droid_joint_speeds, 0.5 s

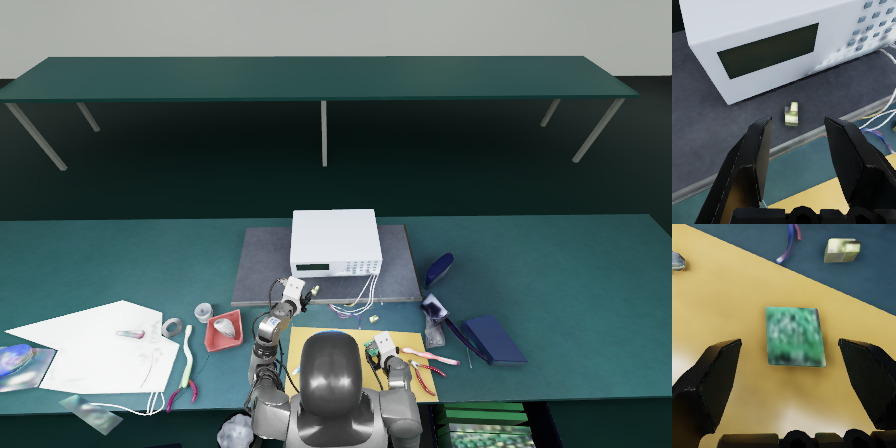R joints 5 -5 -3 -28 -16 50 37, 233 -152 45, 64 28 -72, 38 -93 -2, 69. L joints -47 26 1 -22 -37 83 7, 376 87 205, 78 -37 -51, -43 -90 1, 37. Camera -127 14 1111, 66 -4 -75, -4 -100 1

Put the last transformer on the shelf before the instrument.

[0.00, -0.01, -0.02, -0.01, 0.01, 0.01, 0.02, 0.15, 0.00, 0.00, 0.00, 0.00, 0.00, 0.00, 0.00, 0.53]
